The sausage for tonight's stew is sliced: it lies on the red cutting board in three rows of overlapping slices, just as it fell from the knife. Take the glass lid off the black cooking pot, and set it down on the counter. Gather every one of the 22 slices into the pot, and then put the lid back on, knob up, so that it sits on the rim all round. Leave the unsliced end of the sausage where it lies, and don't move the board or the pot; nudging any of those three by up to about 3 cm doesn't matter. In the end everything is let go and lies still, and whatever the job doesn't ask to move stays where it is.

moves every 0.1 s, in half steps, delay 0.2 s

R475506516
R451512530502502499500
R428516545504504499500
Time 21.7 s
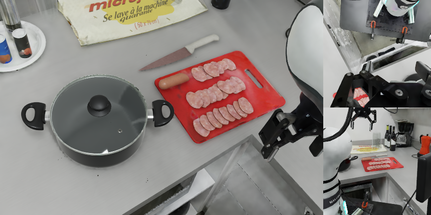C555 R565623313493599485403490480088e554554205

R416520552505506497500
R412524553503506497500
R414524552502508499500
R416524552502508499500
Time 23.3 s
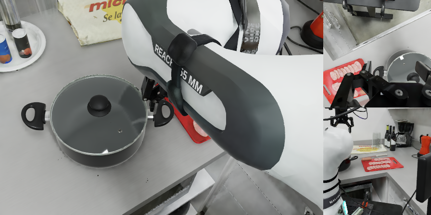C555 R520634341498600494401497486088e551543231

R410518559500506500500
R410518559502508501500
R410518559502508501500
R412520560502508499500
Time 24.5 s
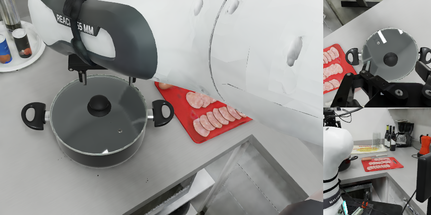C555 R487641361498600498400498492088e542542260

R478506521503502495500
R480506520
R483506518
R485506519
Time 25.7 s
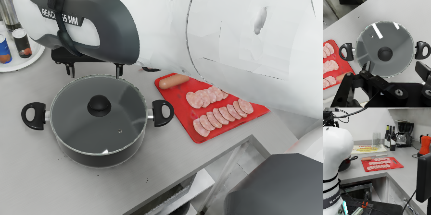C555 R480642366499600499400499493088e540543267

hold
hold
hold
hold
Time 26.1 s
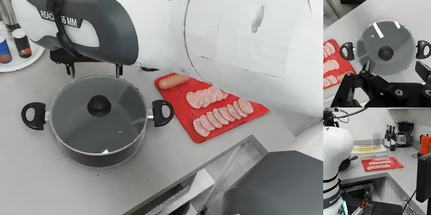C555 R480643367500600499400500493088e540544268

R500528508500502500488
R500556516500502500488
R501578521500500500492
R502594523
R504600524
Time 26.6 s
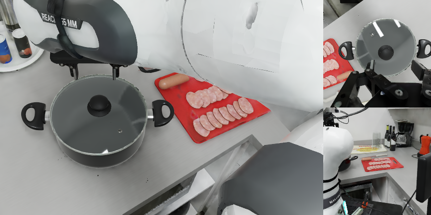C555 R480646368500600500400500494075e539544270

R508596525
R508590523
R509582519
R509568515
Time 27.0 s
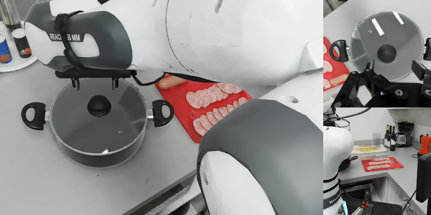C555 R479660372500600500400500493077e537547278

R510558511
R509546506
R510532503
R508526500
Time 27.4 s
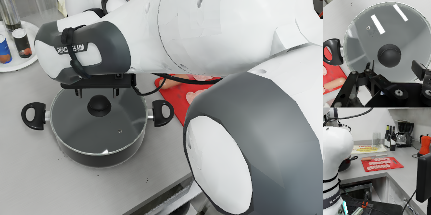C555 R479670374500600499400500493077e536550285

R509520498
R509520496
R511520497
R511518497
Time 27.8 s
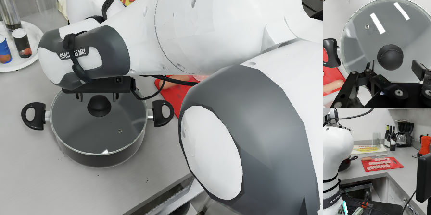C555 R479675375500600499400500493077e535552287

R512518495
R512520495
R512514495
R512510495
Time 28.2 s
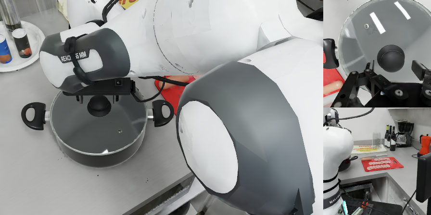C555 R479677375500600499400500493077e535553289

R512506495
R512502495
R510502494502502499460
R510502494502502499460
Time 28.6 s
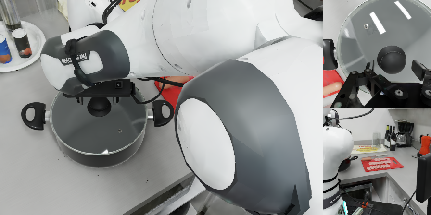C555 R479678375500600499400500493077e535553289

R508500494500502500460
R506496493500500500460
R505494495500500500460
R505496495500500500460
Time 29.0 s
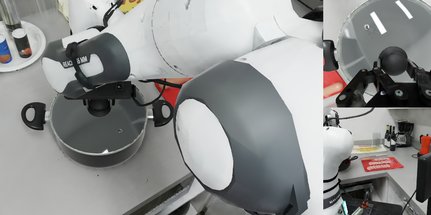C555 R480679375500600500400500494050e535553289

R505496495500500500460
R503496497500500500460
R501496498
R501496498
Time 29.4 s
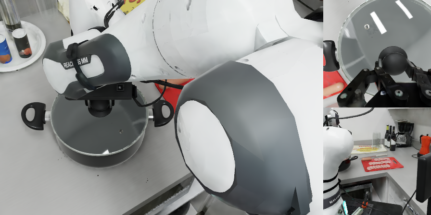C555 R480679375500600500400500494047e535553289

R500496500
R500496500
R500496500
R500496500
R500496500
R500496500
R500496500
R498496499
R498496501
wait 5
R504460501
R510424501
R541424501
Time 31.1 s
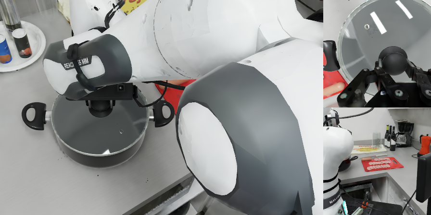C555 R481679375500600500400500494047e535552288

R568438501
R589464501
R602490498
R605502495
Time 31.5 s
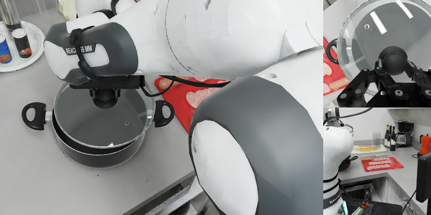C555 R485669375500600501400500495047e537549282

R599506493
R596502496
R594500498
R591498501
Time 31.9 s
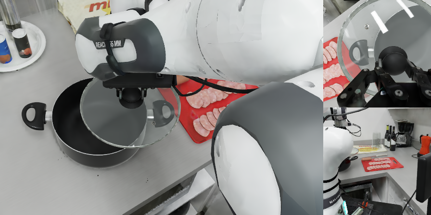C555 R499668375501600499400501495047e541547278

R593500502
R594500504
R592500504
R594500506
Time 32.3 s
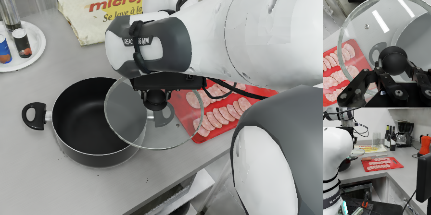C555 R516668374501600498400501495047e544545275

R594500506
R591500507
R593500508
R593500508
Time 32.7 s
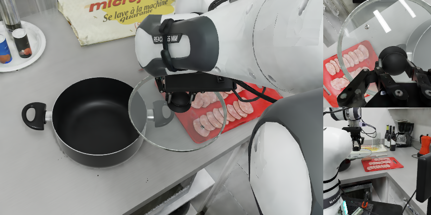C555 R530668374501600498400501495047e547544273

R593502508
R595502508
R595504508504500501490
R594504510
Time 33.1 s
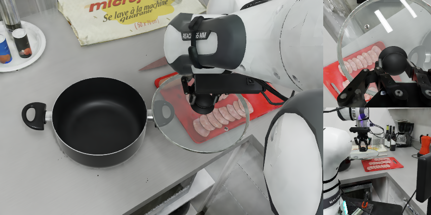C555 R545668374501600498400500495047e549544271

R594506510504504501490
R596508511506506502490
R594510512506508502490
R595512515504510499490
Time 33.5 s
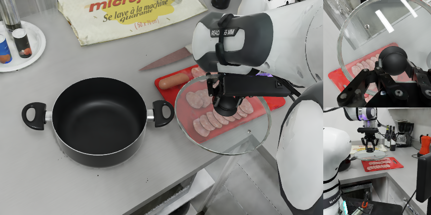C555 R559668373500600498400500498047e552544271

R597516515504510499490
R596518519504510499490
R600520522504510499490
R603522525504510499490
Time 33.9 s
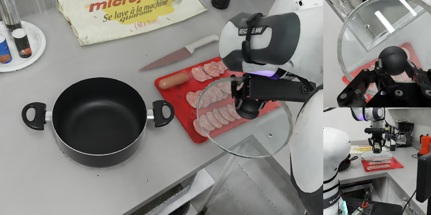C555 R573668372500600498400500504047e554544271

R604522528502510499490
R606522530502510499490
R606522530502510499490
R606522530502508499490
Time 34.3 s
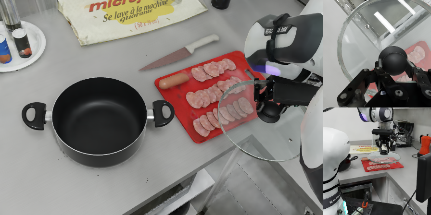C555 R587670371500600499401500511047e557545273

R606522530502508499490
R600522528502508499490
R590520528502508499490
R578520527501506498490
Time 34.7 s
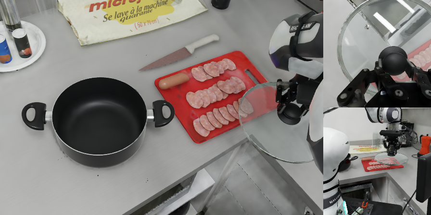C555 R601671371500600499402500517047e560546277

R557518525
R548518523
R542516521500500500490
R541516519
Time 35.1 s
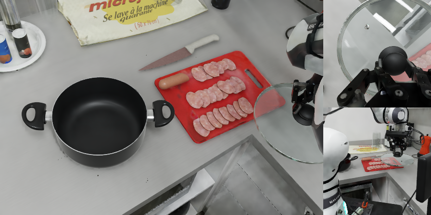C555 R610672372500600500402500522047e563548280

R541514517500502500490
R539514517
R537514516
R535514515
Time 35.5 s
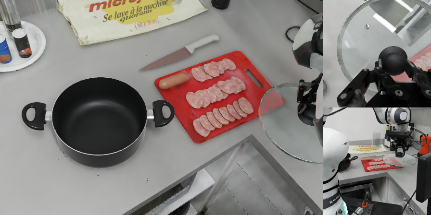C555 R614672373500600500403500523047e564549282

R533514515498500499490
R527514513
R521514514
R517514513
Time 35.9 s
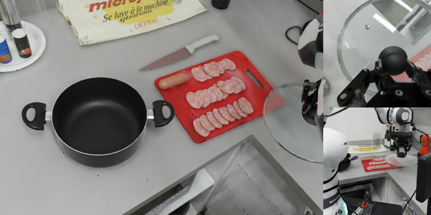C555 R617673373500600500403500524047e565549283

R515512512
R513512512
R514510510
R508508508
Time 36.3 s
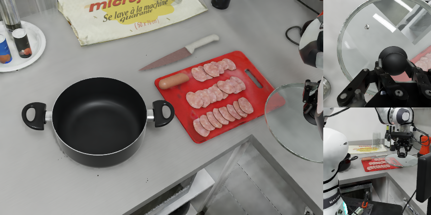C555 R618673374500600500403500525047e565550284

R503506505
hold
R496498501
R496496499
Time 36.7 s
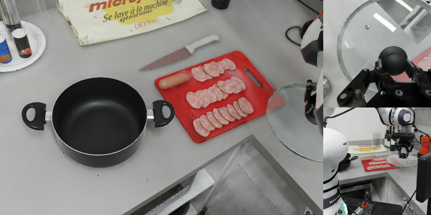C555 R620675375500600499403500524047e566551286

R499496498
R499496496
R499498496
R497498497
R497498497
R497498497
R497498497
R521516497
R547534496
R559542497
R574558503
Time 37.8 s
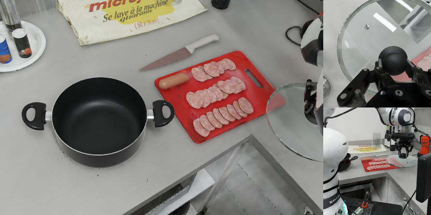C555 R620675375500600499403500524047e567552286

R584568512
R584572518
R573586519
R558590522
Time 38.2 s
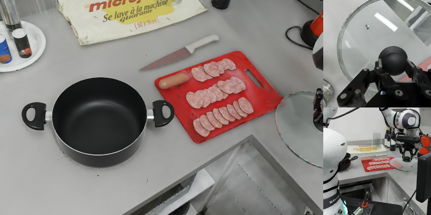C555 R627679372498600499403498524047e570554289

R544590520
R532578521
R524566521
R518554519
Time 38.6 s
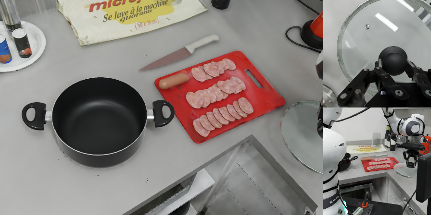C555 R636691372498600498403499524047e575560296

R516546517
R515540514
R515532514
R513530512
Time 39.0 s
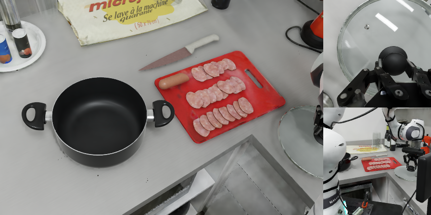C555 R637698373498600498403499524047e577564299

R513530512
R511532511
R511532511
R511532511
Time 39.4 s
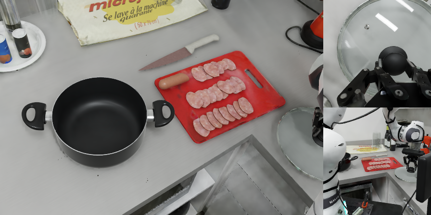C555 R637700373498600498403499524047e578565300

R511526511
R513522512
R514518510
R512516509
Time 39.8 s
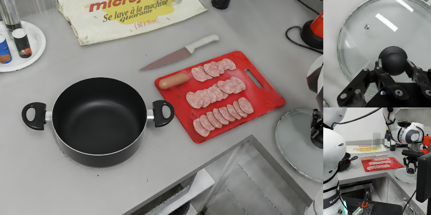C555 R637702373498600498403499524047e578566301

R512516509503500497529
R510516509503500497529
R508516508503498497529
R505516503501498498521
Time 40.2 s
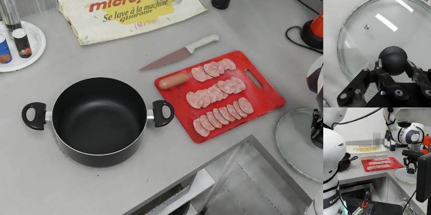C555 R637703374499600499403499524051e578567302

R501518498500500500512
R499516496
R499510498
hold
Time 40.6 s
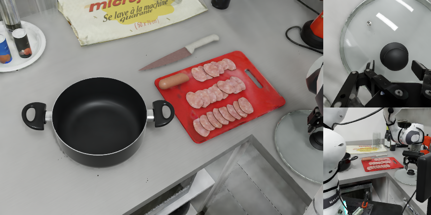C555 R638704375500600500403500524076e579567302

hold
R500496500
R498496499
R499496498
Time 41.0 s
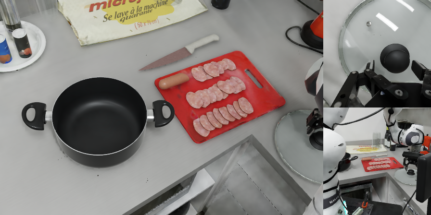C555 R638705375500600500403500524076e579568303

R499498498
R499498498
R499498498
R499498498
R499498498
R499498498
R499498498
R497498497
R497498497
R497498497
R497498497
R497498497
R497498497
R497498497
R478480513501494498512
R457464530499488498512
R436466545499482496508
R422474552498480493500
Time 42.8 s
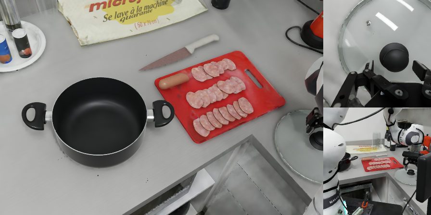C555 R637704376500600501403500523084e578568303

R423486548496478493500
R426494545496480493500
R430498546496480491500
R436498545496482491500
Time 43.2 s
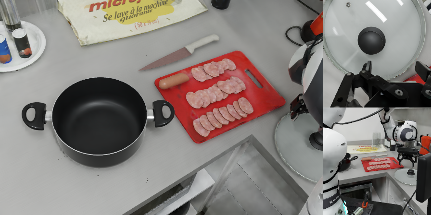C555 R626700385500600503401500513087e574566303

R437496552497482489500
R438496556497482487500
R441496559497484487500
R440498563499484487500
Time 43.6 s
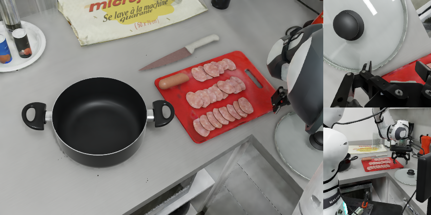C555 R614699392501600502400501501087e569566305

R441500565499482487500
R444504564497482489500
R443508566497484487500
R443512568497484489500
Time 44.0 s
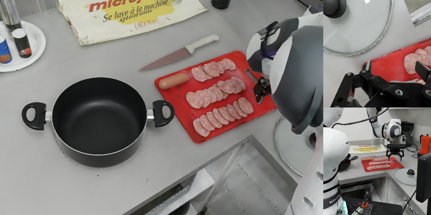C555 R603698399504600503400504492087e565566306

R443514568497484489500
R442514570497484489500
R442512570497482487500
R442512570495484486500
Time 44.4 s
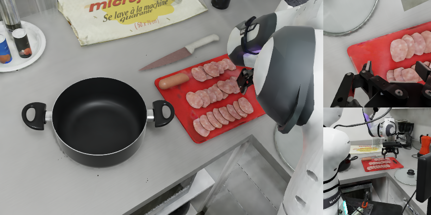C555 R591696408506600505402507480087e561568309

R440512569495484486500
R439514573497484487500
R442514572497484487500
R442516572497484487500
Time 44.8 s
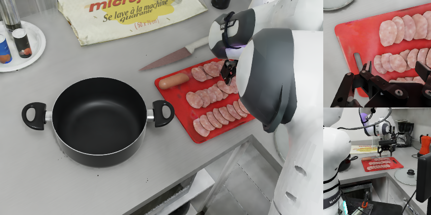C555 R579695416508600506405509470087e557571312

R439516573497482487500
R442516572497484487500
R463516554497488487500
R470520550499488487500
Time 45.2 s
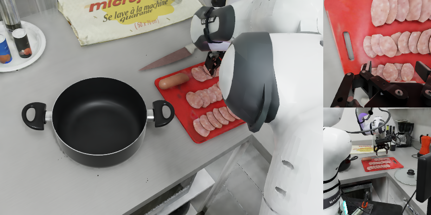C555 R568695425509599507409511460087e553575315

R476524545499490487500
R476526543499490489500
R483524535497492489500
R488528530497494489500
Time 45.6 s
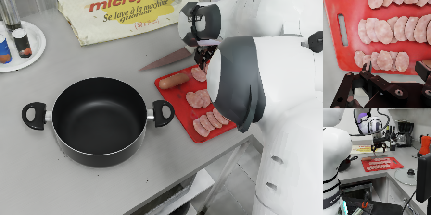C555 R562695431511599509412513455087e550579318

R493532527496496491500
R496534524498498491500
R496534522498498491500
R497534520498498491500
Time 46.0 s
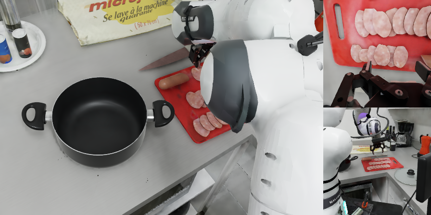C555 R558697434511599509413514453087e549582320

R494532521498498491500
R492532521498500491500
R495528517498500491500
R500524515498500491500
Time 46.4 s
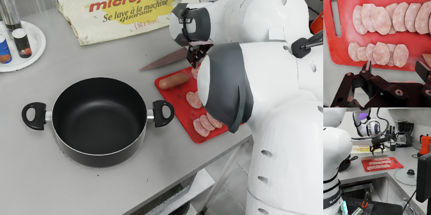C555 R557699435511599509413514452087e549584321

R503520511498500491500
R504518509498502491500
R504518509498502491500
R504518507498502491500
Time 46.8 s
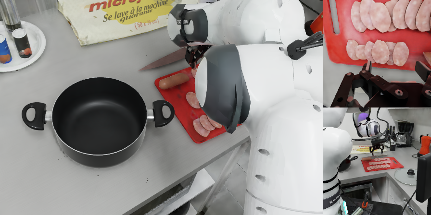C555 R556700436511599509414514452087e548586322

R504516507498502493500
R504512507500502494500
R505506505
R503500503
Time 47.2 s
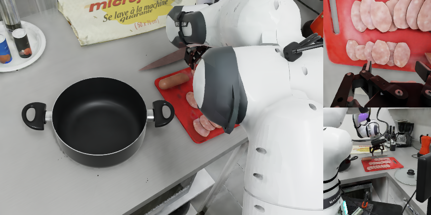C555 R556702436513599508414515451087e548587323

R502496499
R502496499
R501496496
R501498496
